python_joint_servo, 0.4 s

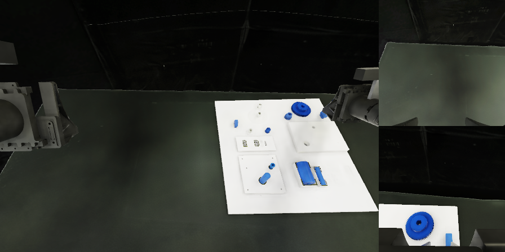R joints -27 119 80 3 -25 -17, 507 -445 67, 84 4 -54, 5 -100 0, 31. L joints 1 71 72 -42 1 0, 330 253 234, 75 0 -67, 1 -100 1, 73. Camera 136 -12 539, 56 1 -83, 0 -100 -2
right.servo_j([-0.477, 2.081, 1.394, 0.055, -0.435, -0.299])
right.gripper.move(0.031)
left.servo_j([0.015, 1.240, 1.250, -0.741, 0.013, -0.003])
left.gripper.move(0.073)

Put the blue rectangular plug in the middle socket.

right.servo_j([-0.489, 2.135, 1.469, 0.022, -0.442, -0.311])
right.gripper.move(0.032)
